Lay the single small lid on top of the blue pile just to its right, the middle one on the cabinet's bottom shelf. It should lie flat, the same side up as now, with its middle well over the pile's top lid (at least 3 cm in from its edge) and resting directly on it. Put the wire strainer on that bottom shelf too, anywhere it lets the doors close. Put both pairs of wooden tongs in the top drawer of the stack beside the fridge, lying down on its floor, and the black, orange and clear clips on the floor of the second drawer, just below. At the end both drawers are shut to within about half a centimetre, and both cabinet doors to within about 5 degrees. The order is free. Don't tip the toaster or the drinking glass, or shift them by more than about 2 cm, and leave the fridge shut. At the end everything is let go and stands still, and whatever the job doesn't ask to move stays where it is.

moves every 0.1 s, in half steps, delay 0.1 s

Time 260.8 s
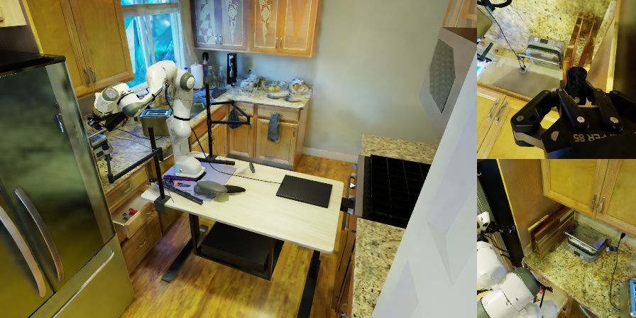C530 R298661616443565550458529414032e406613680

R476568545496504491490
R473574540495504493490
R470580534493504493490
R466590535491504496490
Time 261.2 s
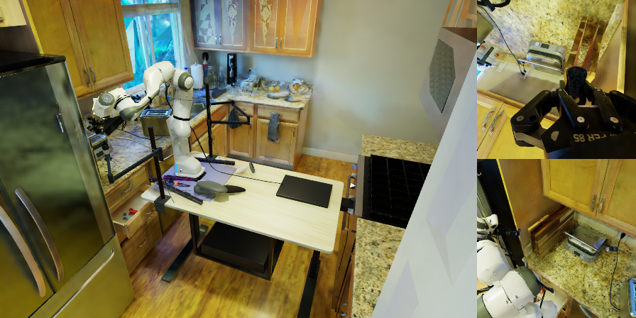C530 R293671621446567551458531415032e405613680

R473576531491506496490
R473580529491506497490
R472584527492504499490
R470592526492504499490
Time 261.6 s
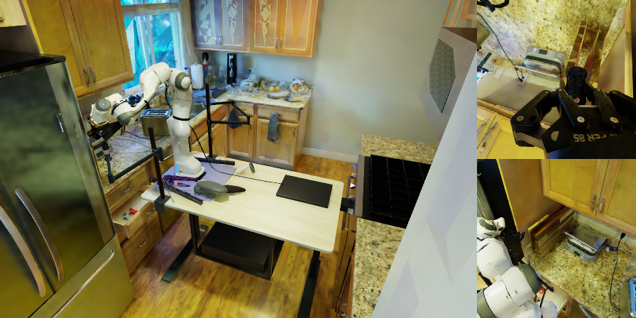C530 R289682625449570551457530415032e402613679

R476576525494504501490
R478580524
R480584524496500503490
R482594524
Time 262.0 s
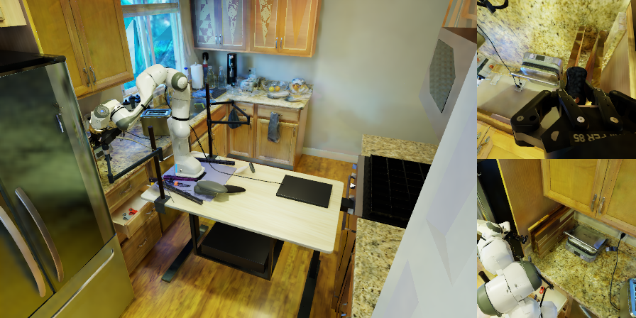C530 R286693626451571550456529415032e398613677

R486578523496498501490
R492582522
R495584519496496499490
R499594518498494498490
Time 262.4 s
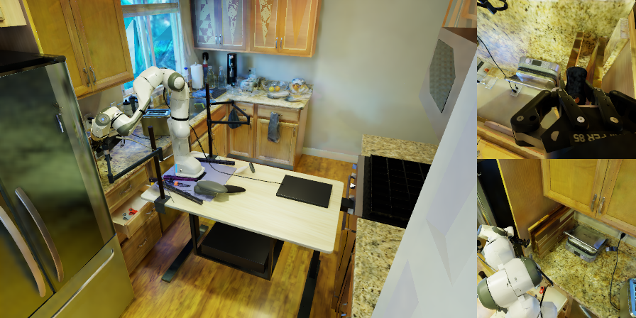C530 R284705628451572549457529414032e394613676

R501580518
R507582517498494498490
R511586514498494498490
R517594513498492498490
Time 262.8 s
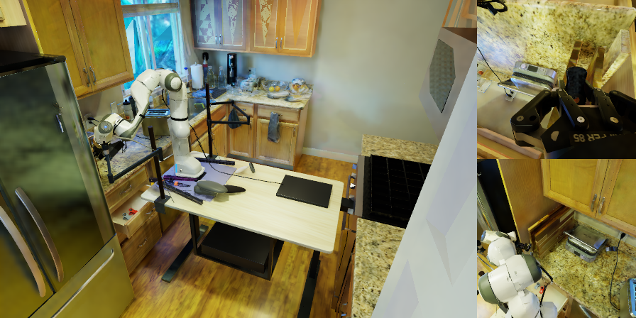C530 R284717628451573548460530413032e390613674

R515578514498492498490
R523582512500492498490
R526582510499490496490
R534590508499488496490
